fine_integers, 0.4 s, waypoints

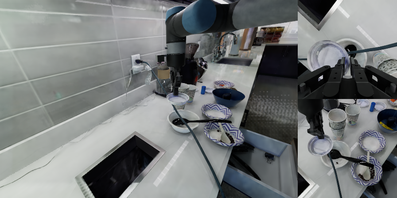R 584 340 197, -13 -1 -99, 99 5 -13, 10. Camera 94 433 426, 88 5 -48, 2 -100 -6
58386,33993,19723,-20977,-22139,1489,1027

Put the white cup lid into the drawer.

54606,18729,30226,-20006,-23087,1523,46
